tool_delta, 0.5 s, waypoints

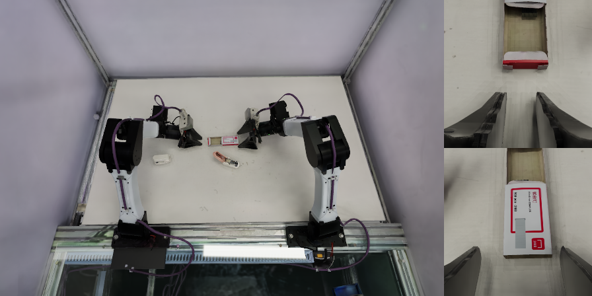R 62 916 548, -95 30 -3, -2 4 100, 63. L -108 928 549, 95 30 5, 5 0 -100, 23. Camera 946, -1 88 48, 100 1 0

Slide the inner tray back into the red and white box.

R499506515498499499501 L497503504499503499499
